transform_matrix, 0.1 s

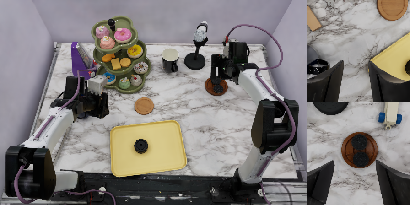R 477 -276 131, 71 4 -71, 5 -100 0, 75. L 306 229 102, 54 -40 -74, -42 -89 17, 44. Camera -165 16 955, 51 0 -86, 1 -100 0
right matrix: 0.704 0.052 0.708 0.477 0.038 -0.999 0.036 -0.276 0.709 0.001 -0.706 0.131; gripper: 0.075
left matrix: 0.732 -0.416 0.539 0.306 -0.215 -0.893 -0.396 0.229 0.646 0.174 -0.743 0.102; gripper: 0.044

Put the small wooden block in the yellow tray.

right matrix: 0.704 0.052 0.708 0.477 0.038 -0.999 0.036 -0.276 0.709 0.001 -0.705 0.131
left matrix: 0.751 -0.265 0.604 0.361 -0.087 -0.947 -0.308 0.245 0.654 0.179 -0.735 0.107
